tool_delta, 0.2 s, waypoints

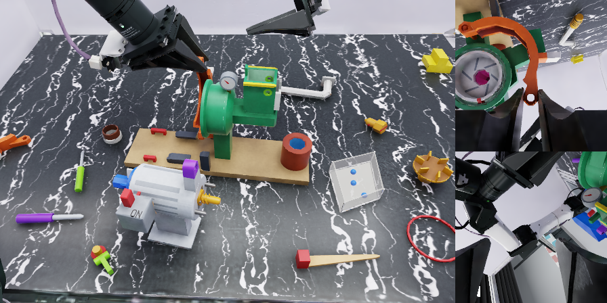R 23 205 463, -90 43 2, 33 72 -62, 83. L -59 323 492, 52 85 9, 14 -19 97, 18. Camera 483, -1 74 67, 100 2 0

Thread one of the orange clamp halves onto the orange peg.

R500500500500500500499 L492499505499499499482
